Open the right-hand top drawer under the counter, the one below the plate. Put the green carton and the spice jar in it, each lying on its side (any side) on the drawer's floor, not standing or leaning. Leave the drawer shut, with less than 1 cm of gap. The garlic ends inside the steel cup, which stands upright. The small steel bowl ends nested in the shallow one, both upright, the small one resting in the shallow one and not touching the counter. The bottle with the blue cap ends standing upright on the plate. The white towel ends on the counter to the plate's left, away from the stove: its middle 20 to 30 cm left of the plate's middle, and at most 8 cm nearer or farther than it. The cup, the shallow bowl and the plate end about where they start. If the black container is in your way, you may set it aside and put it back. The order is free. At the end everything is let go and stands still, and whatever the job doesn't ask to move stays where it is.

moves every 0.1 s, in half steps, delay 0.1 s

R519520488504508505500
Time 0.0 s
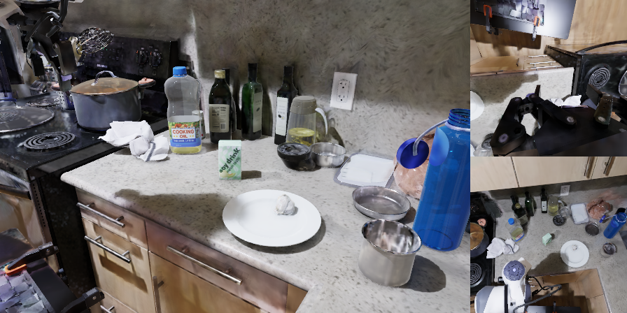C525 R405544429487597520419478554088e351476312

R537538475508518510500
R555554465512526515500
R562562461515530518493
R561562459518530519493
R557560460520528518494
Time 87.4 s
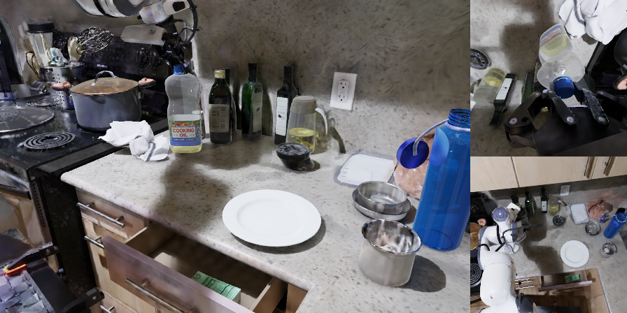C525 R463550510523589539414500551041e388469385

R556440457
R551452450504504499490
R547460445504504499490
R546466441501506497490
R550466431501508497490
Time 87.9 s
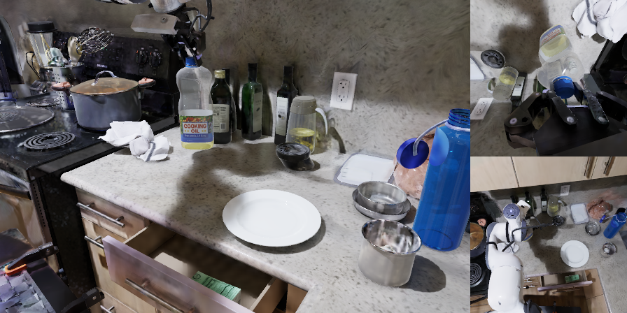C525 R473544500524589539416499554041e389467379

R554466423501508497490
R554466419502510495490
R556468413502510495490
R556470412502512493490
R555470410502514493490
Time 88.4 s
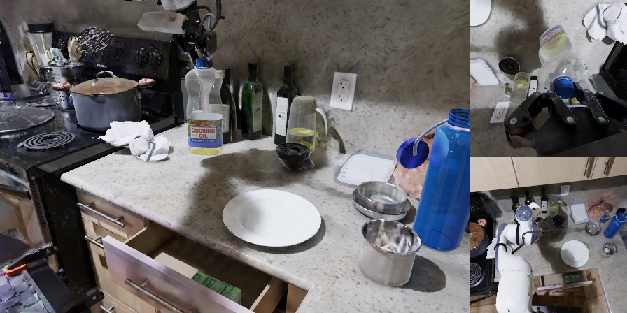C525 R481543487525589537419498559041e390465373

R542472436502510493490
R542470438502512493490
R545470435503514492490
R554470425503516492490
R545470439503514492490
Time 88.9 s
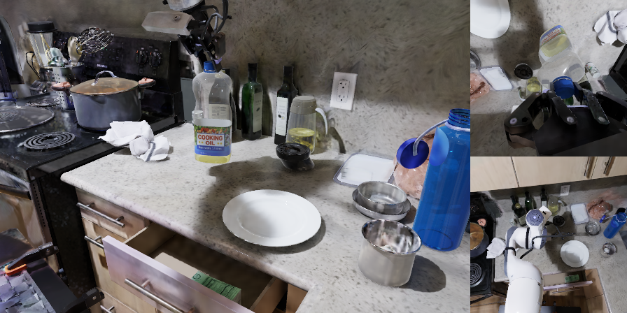C525 R488543472527590535423498564041e390464365

R548468436503514492490
R549468433503516492490
R556468424503518492490
R548470442503516490490
R551470437503516490490
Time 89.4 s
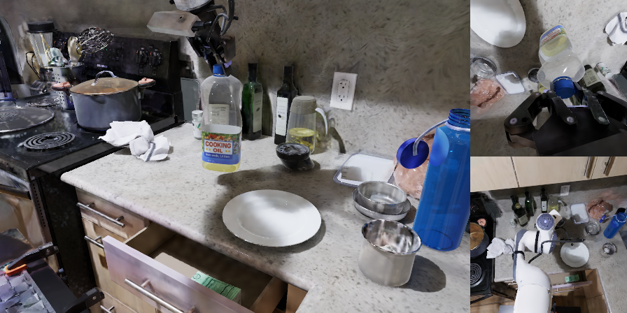C525 R495543459529590532428498569041e390463359

R552470435503516490490
R559468425503518492490
R550468442505514491490
R552468436503514490490
R554470434503514490490
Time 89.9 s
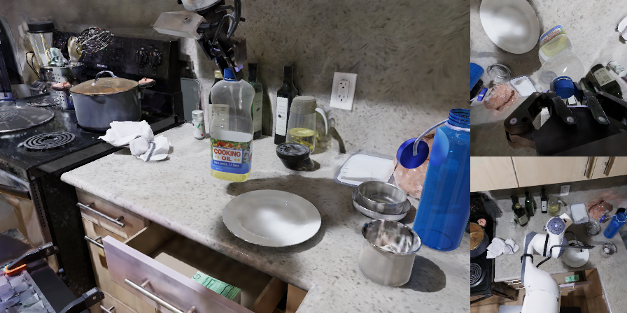C525 R501543447531590530434498575041e390462354

R559470425503516490490
R564472417503516490490
R567474414502514488490
R564476421502512488490
R563478424502508488490
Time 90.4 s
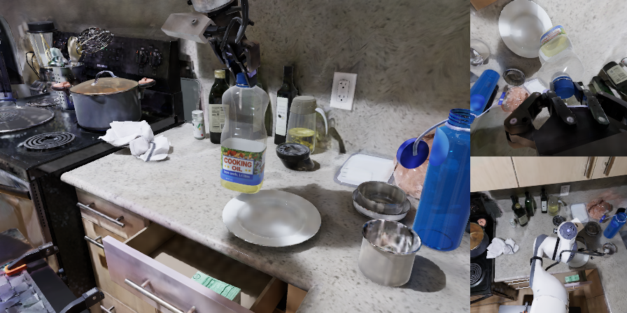C525 R509543432533590528441497580041e390462351

R560480429500506489490
R557480437500506489490
R549476455503504490490
R544478465503502490490
R541478473503502490490
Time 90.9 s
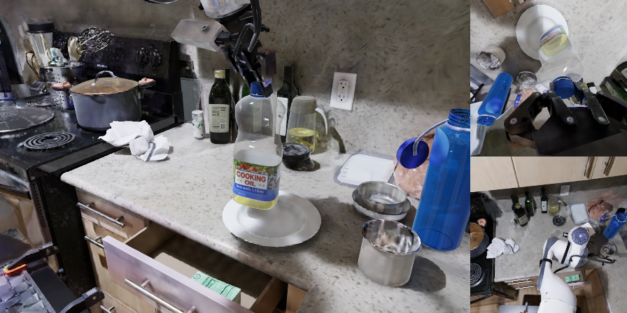C525 R515545420535590525443499582041e390462349

R541480478505502490490
R541480479505502490490
R540478482503502490490
R541478484503502490490
R541478484503502490490
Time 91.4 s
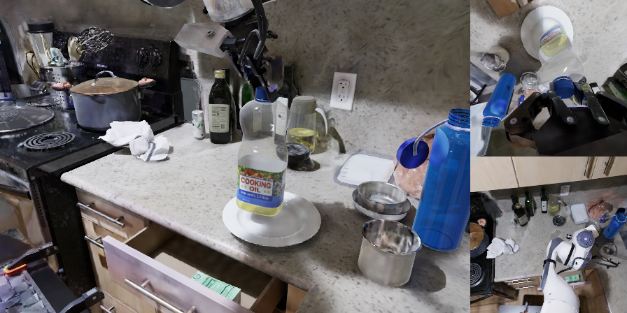C525 R517546416535590526443498582041e390463348

R542478486503502490490
R542480486501502491490
R539478491501502491490
R537476496501502491490
R536476499500502489490
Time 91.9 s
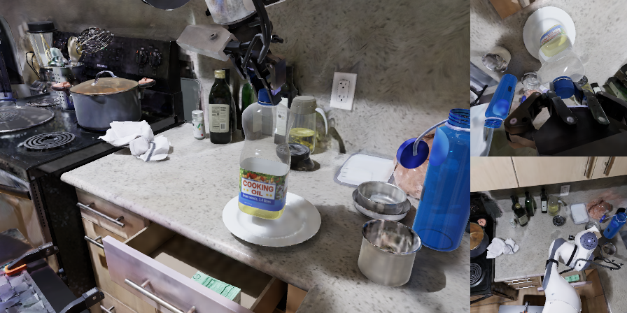C525 R518547414534590527443497582041e391463348

R536474499500502489490
R536474499500502489490
R536474499500502489490
R532478498499502492490
R523482499
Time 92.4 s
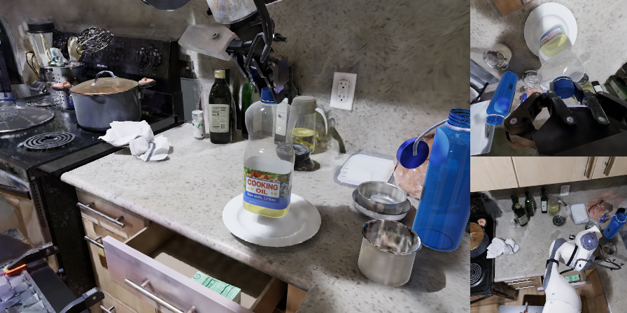C525 R520545414537589527443499582041e391463349

R518488502
R510494503
R504498500
hold
hold
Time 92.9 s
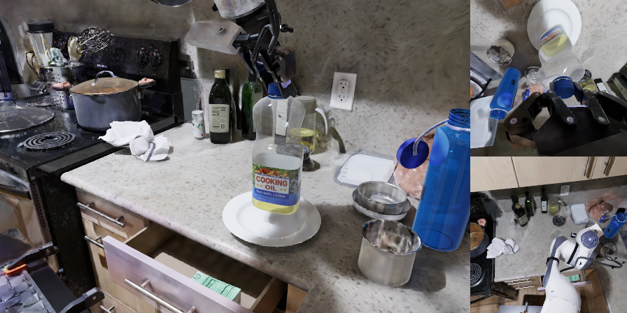C525 R523544414539588526443501582041e391463350

R496500500
R496500500
R496500500
R496500500
R496500500
R496500500
R496500500
R496500500
R496500500
R496500501
R496500501
R496500501
hold
R496510501
R496522501
R496530501
R498536501
R503534501
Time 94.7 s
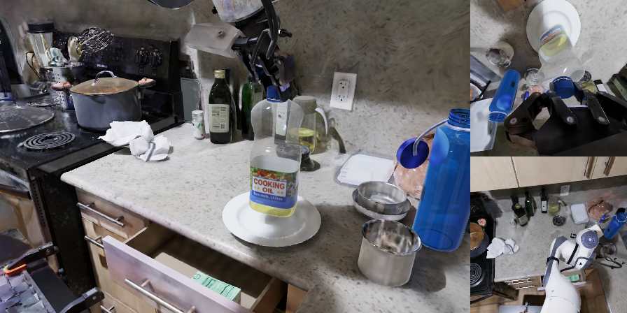C525 R522546413537589526444499583041e392463350

R507526502
R509524501
R510526503
R509528501
R509528501
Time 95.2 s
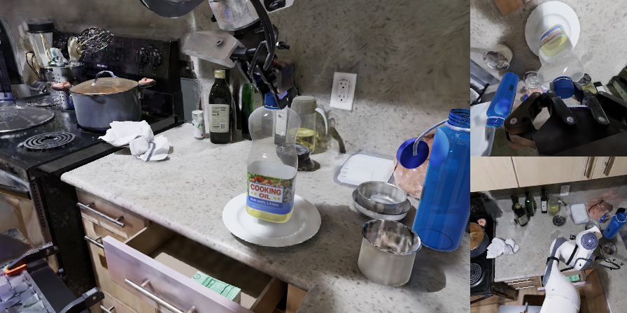C525 R521549413536589527443499582041e392463351

R511524500
R511518500
R511512500
R509510501
R509510501
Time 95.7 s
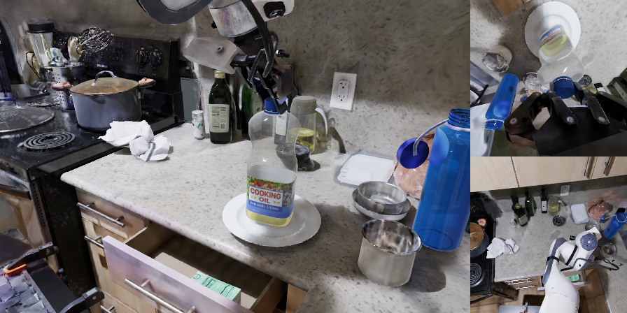C525 R521551413537589526443499582041e393463352

R507510502
R504508500
R503504501
hold
hold
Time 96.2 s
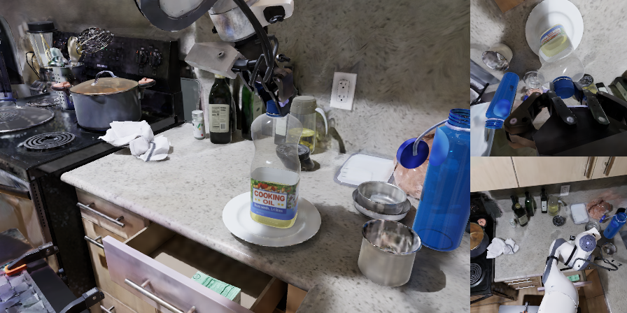C525 R522552414539588526443500582041e393463353

hold
hold
R500498500500500500530
R500498500500500500530
R500498500500500500530
R496502500501500502522
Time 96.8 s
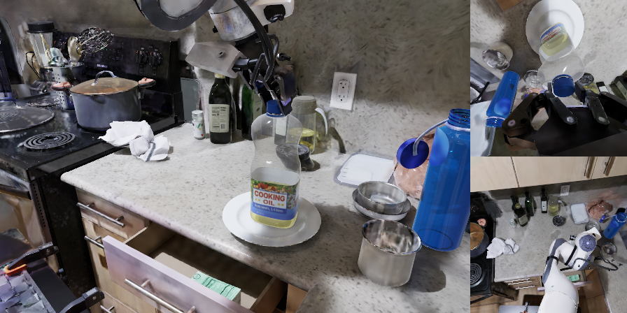C525 R523551414540588527444501583058e393463353

R493508498500500504513
R492508497
R492508497
R492508497
R495508498
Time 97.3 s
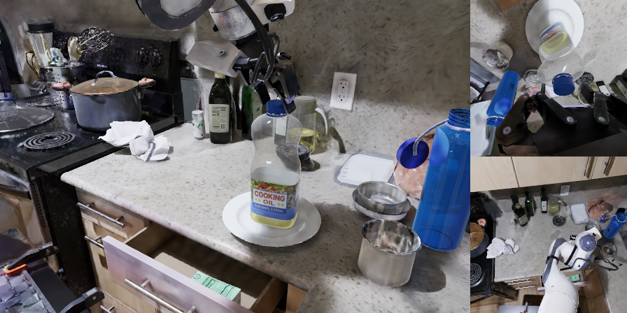C525 R523552414539588527444500583071e393463353

R495506498
R497504499
hold
hold
R491466499500500500507
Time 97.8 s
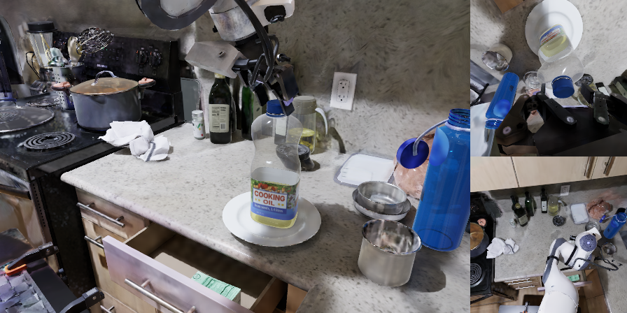C525 R522552414538589526443500582071e392463352

R484432498500500500507
R465418514498498501508
R450414530498498501500
R439442548495496504500
R436470555493496505500
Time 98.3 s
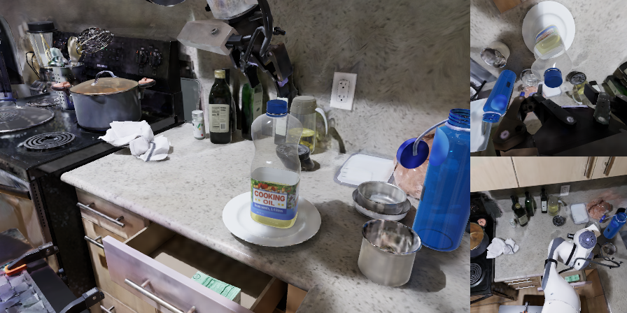C525 R517543417536589528441498581081e390463348

R439490558491498506500
R444504561491500504500
R446510564491500504500
R446514566491500504500
R461514548492502501500
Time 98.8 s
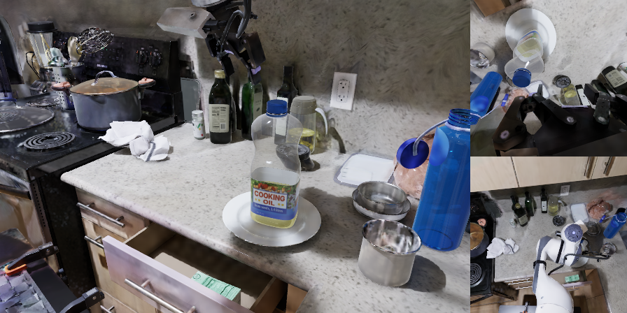C525 R503542432529592528437497577081e388462347

R468520551492506501500
R471526557494508500500
R469530568494508500500
R478526554493508498500
R483528560495510498500
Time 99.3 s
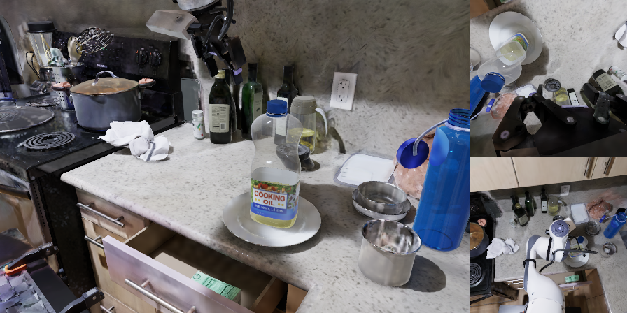C525 R495545443526593526437496577081e388462351

R490530566495514498500
R490530579497516497500
R499524569497514497500
R500526575499514496500
R499528580499514496500
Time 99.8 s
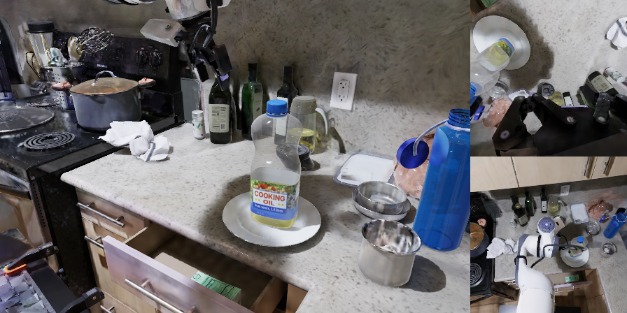C525 R489551454524594524440495580081e389463358

R495532590501516497500
R498526578501514497500
R498528582502514499500
R495530586502514499500
R492534595503516501500
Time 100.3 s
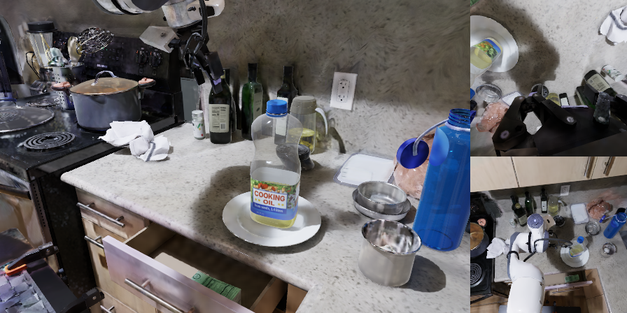C525 R485555466525594522445495583081e391464367

R495528581502514499500
R494532584502514499495
R494534588502514499495
R490536596503516501500
R495530581503514501500
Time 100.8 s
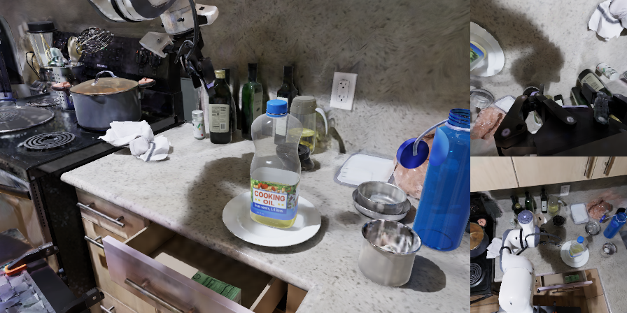C525 R480560480524595521449494586075e392467377

R494534584503514501500
R493536586503514501500
R488538595503516501500
R492534583503514501500
R491536585501514502500
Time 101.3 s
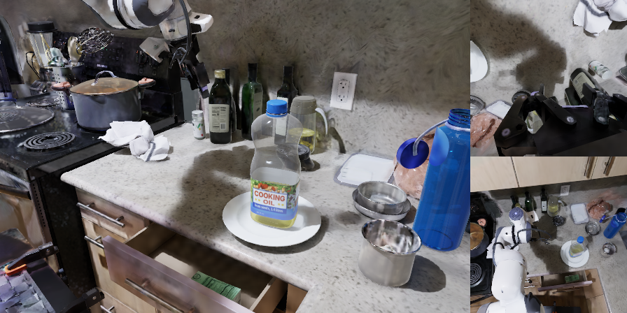C525 R476565494524595521454492588075e392471387

R489538588501516502500
R485540594501516504500
R489536577499514503500
R488538580499514503500
R488540584500516504500
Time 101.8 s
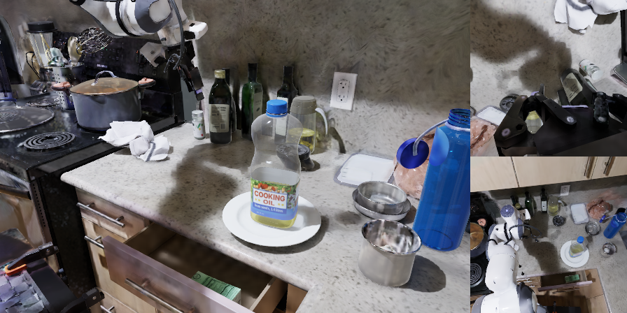C525 R472570507524595520459491591075e393478397

R483542593500516504500
R488538578501514504500
R489540582501514504500
R488542584500516504500
R486544589500516504500
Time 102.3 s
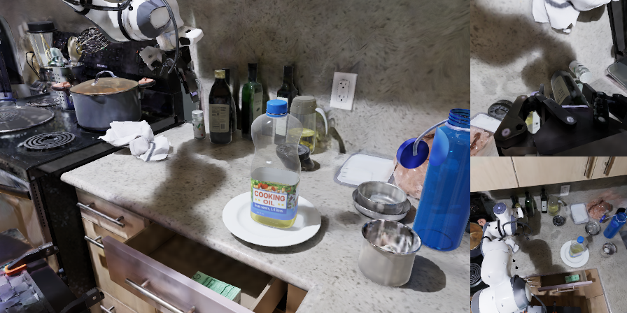C525 R467575520522595519464490593075e393485407

R488540580501514504500
R491540575501514504495
R495536564501514504495
R497532557500512504500
R498528550501512504500
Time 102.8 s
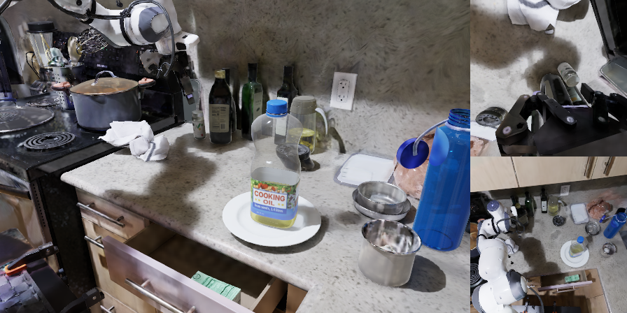C525 R463580531522596519468489594070e393494414

R500526545501512502500
R502526538501510502500
R502524532501510502500
R503524529501510504500
R502524527501510504500
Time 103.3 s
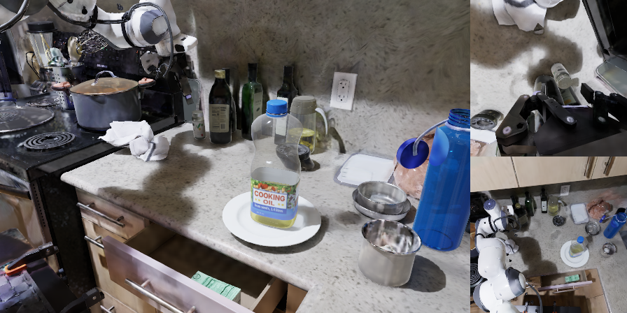C525 R462581536522596519469489594070e394499418

R501522525500510504500
R504522520500510504500
R507520517501510504500
R509518512501508504500
R511518506501508504500
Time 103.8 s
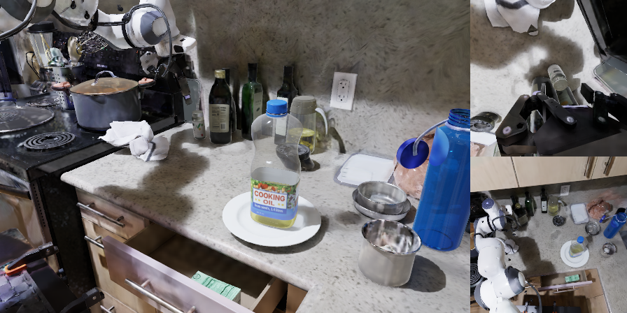C525 R460583540522596518470489595070e394502420

R510516505501508504500
R510516505501508504500
R510514505501506502500
R506510504
R503504503
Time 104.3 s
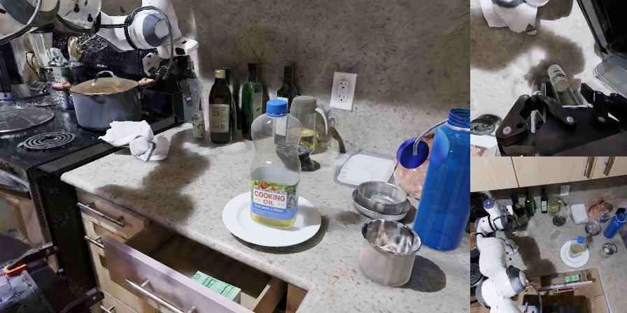C525 R462584540521596518473488596070e395504421

hold
hold
hold
hold
hold
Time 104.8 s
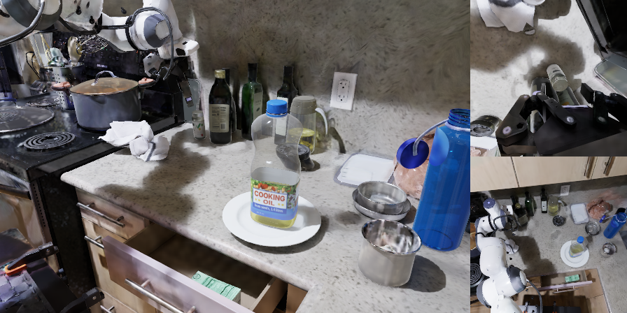C525 R462584541521596518474488596070e396505421

hold
hold
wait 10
R511520506
R521536515
R523538519
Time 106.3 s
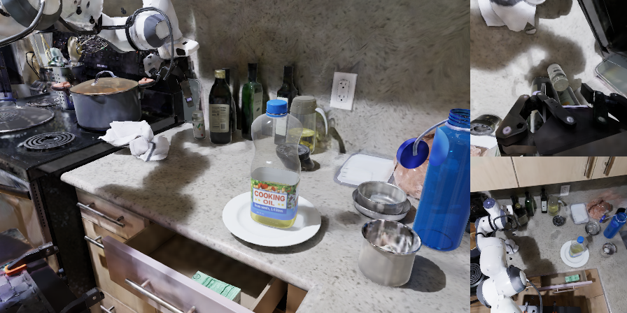C525 R462585540521596518474488596070e396506421

R527544526
R525540531
R522538534
R519530531
R514526529
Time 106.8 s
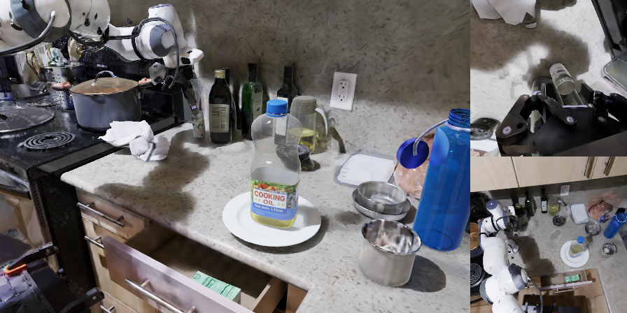C525 R466593541522596516474490596070e399512424

R510522526
R508520525
R507520523
R507522523
R504522522
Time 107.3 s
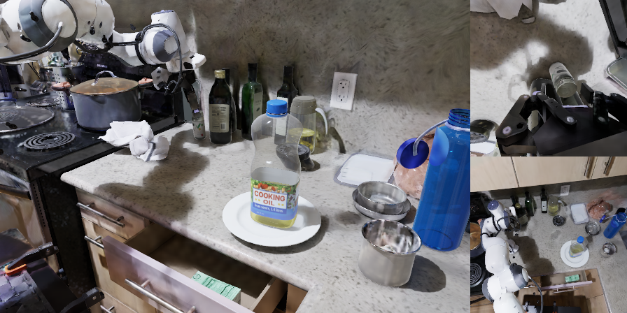C525 R468596543523596516474490596070e400516425

R504516522
R502510521
R501506519
R500504517
R500504517
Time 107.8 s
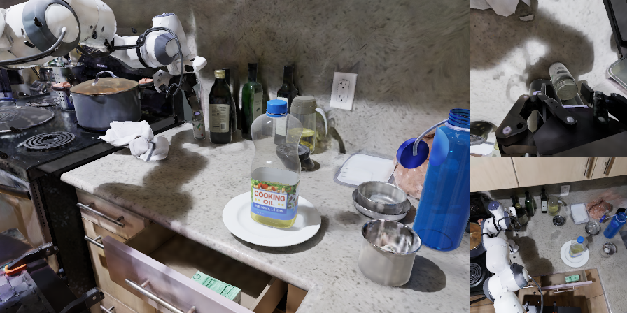C525 R468598543523596516474490596070e401518425

R500504517
R500504515
R499502513
R499500509
R498498505
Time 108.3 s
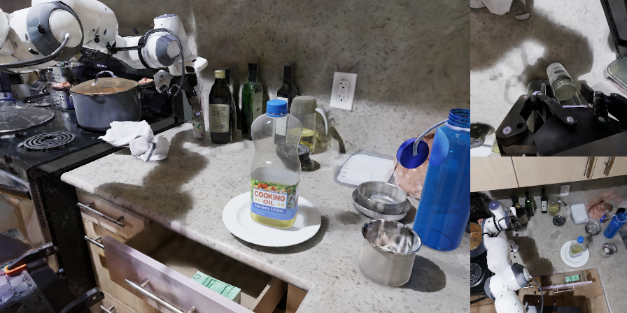C525 R468599545522596518474488596070e401520426

hold
hold
hold
hold
hold
hold
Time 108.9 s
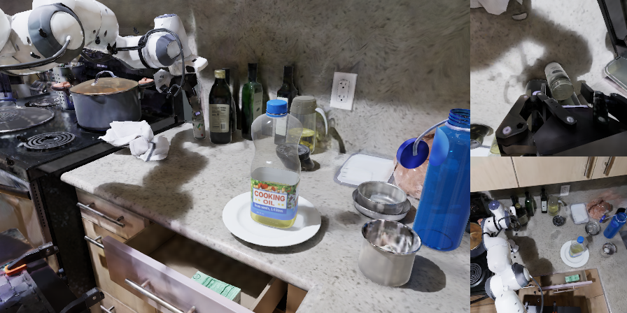C525 R468598546521596518474488596070e402521426

hold
hold
hold
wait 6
R500500496500500500460
R500500496500500500460
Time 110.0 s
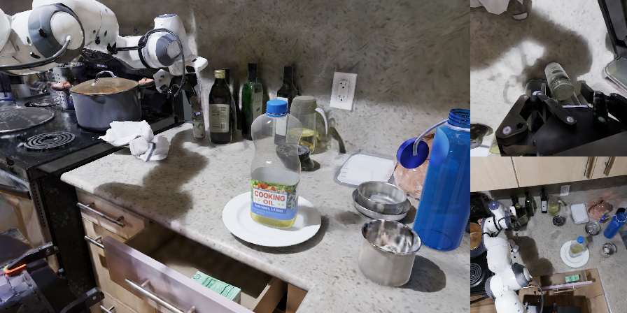C525 R468598546521596518474488596069e402521426

R501500497500500500460
R499498498500500500460
R500496500500500500460
R500496500500500500460
R500496500500500500460
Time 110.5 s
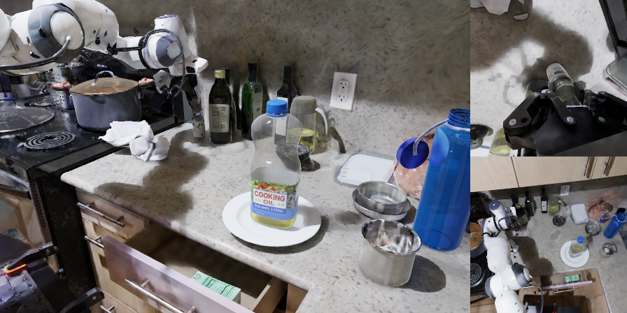C525 R468599545521596518474488596044e402521426

R500496500500500500460
hold
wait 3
R490464495
R480432488
R470408469
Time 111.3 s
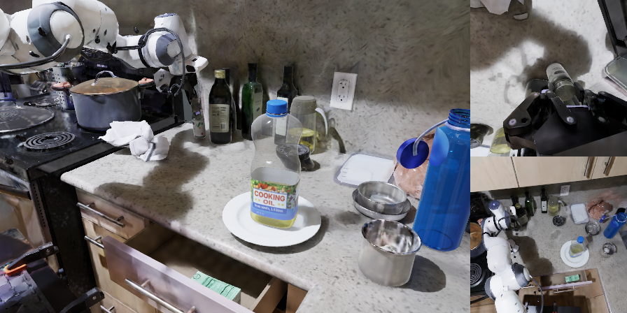C525 R468596545521596519474487596044e401517425

R464396447
R463402411
R462412382
R469436371495498498490
R475458370493494494490
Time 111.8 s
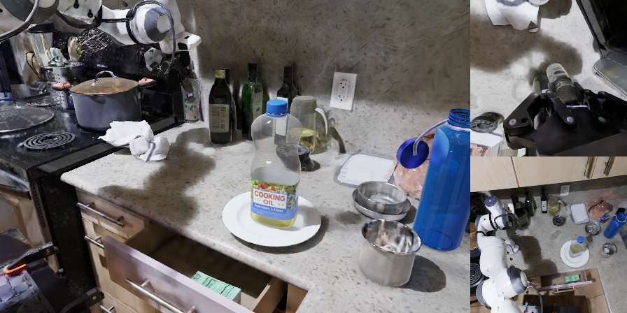C525 R462577534519596518474487596044e395498417

R479472375493492492490
R486486409494494491490
R491494416496490489490
R497498415494486485490
R502498407492482484490
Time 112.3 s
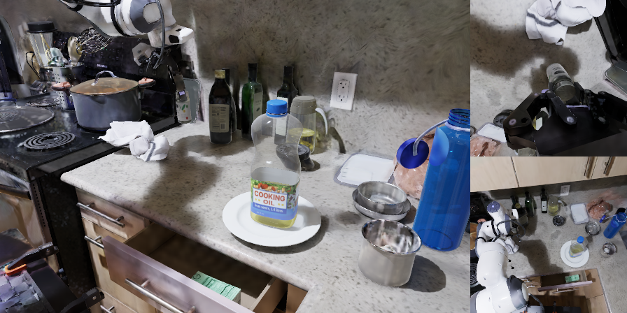C525 R459575516520597514470492595044e390482404

R504494428494486485490
R504492428492484486490
R507494424492482484490
R510498417491478482490
R510496434493482483490
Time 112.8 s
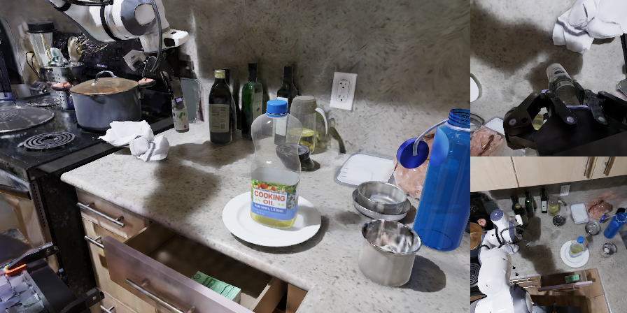C525 R459577499523597509460501592044e388475395

R509494430493482483490
R510492427493480483490
R510492421493478481490
R510490438494480485490
R509490436494480485490
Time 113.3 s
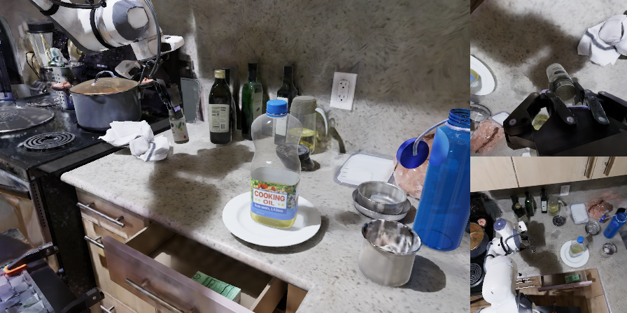C525 R459579483528596504451510587044e387469385

R512490433494480485490
R516490425493478483490
R513488441496480484490
R513486441496480484490
R514486437496478484490
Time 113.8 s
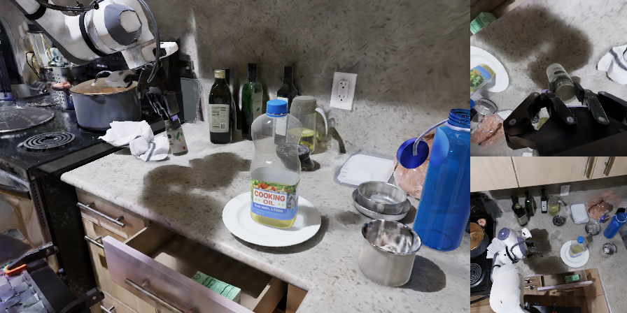C525 R459582468532595500443519580044e387465375

R515488430493478483490
R515486445497482486490
R516486442499482486490
R519484439498480484490
R523486428495478483490
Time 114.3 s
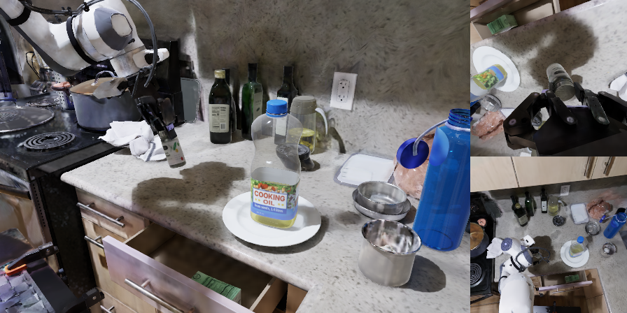C525 R458584454537593497436528571044e387463365

R523484444499484486490
R523482444499484486490
R523482439499482486490
R526484430496480484490
R526482445499484486490
